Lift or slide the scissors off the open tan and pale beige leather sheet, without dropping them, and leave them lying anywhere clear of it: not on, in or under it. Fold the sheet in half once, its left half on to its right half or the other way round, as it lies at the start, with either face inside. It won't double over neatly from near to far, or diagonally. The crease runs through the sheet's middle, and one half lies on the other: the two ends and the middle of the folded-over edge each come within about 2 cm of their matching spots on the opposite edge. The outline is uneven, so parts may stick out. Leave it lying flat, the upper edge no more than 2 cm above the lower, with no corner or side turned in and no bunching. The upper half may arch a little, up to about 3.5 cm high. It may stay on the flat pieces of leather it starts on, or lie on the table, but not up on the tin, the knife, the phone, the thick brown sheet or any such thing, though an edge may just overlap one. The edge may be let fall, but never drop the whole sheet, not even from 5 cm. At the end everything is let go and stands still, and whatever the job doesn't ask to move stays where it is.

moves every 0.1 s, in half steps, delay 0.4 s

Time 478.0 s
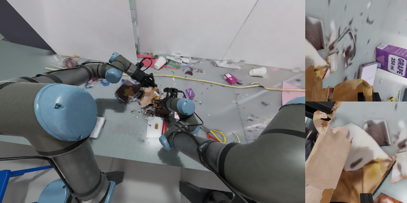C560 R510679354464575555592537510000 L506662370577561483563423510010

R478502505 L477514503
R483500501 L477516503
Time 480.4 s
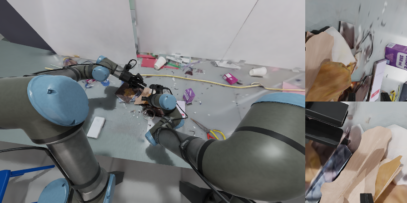C560 R489679359464576554592537510000 L487665373581556483558419511030

R497454489486504492500 L484442504503502518511
R509420482481506489539 L481422505504500528525
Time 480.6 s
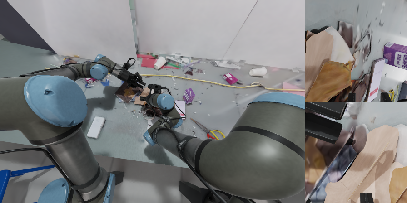C560 R487680359464576554592537510000 L485663373581556483558419511030

R508408479479508488539 L479412504505500534515
R508398475478508487540 L477402503506500536530
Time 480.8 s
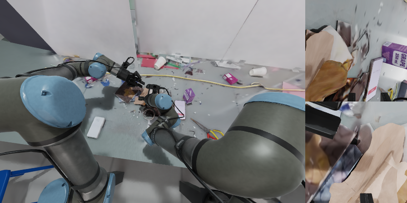C560 R484680359464576554593537509000 L484660373581556483558419511030

R509396473476510485540 L476400504508500537518
R509394473474508484540 L475398503506500536532
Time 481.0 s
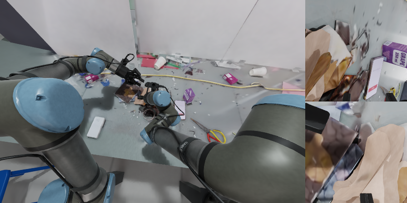C560 R485675358468580550594534506000 L482655374577561483563423510041

R509394473474508484540 L475396503506500536519
R506432483485504491540 L485434502504500524515
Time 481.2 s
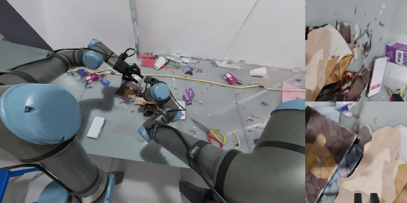C560 R486667356472585545595530501018 L480647374570570484571431509055

R502470492495504497529 L495472501503500511500
R498498499500500500516
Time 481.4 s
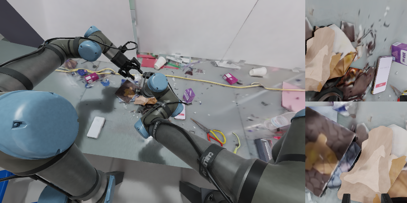C560 R487658354478589539597525496041 L478638374561578485579439508070

R500498500500500500505
hold
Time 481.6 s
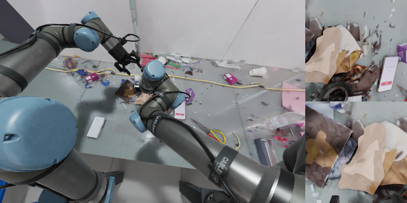C560 R487649351483593532598520492065 L476629375552584487585448507085

hold
hold
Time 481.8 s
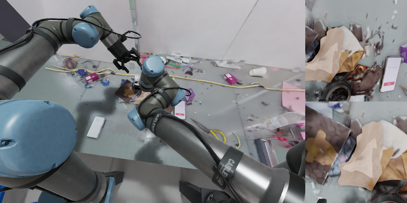C560 R488647351484594531598520491085 L476627375550586487586450506087

hold
hold
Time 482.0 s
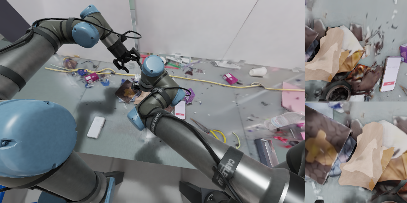C560 R487647351484594531598519492087 L476627375550586487587450506087

hold
hold
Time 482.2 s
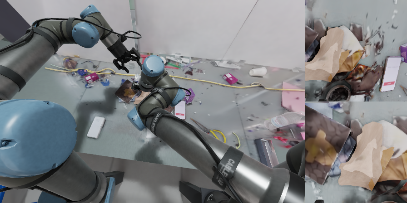C560 R488647351484594531598519491087 L476627375550586487587450506087

hold
hold
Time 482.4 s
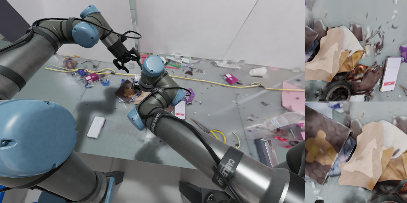C560 R488647351484594531598519491087 L476627375550586487587450506087

hold
hold
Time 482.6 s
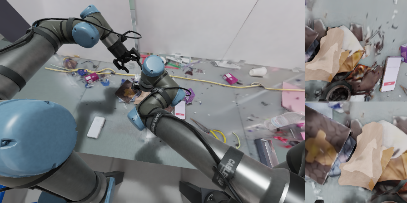C560 R488647351484594531598519491087 L476627375550586487587450506087

hold
hold
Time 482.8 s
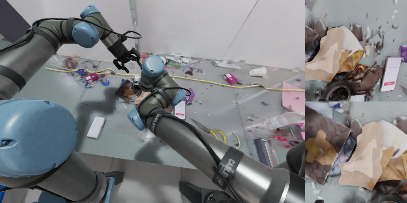C560 R488647351484594531598519491087 L476627375550586487587450506087

hold
hold
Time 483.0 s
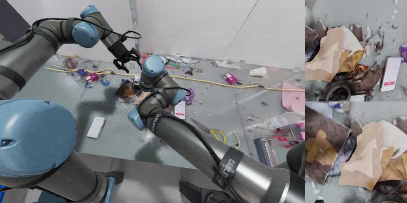C560 R488647351484594531598519491087 L476627375550586487587450506087

done
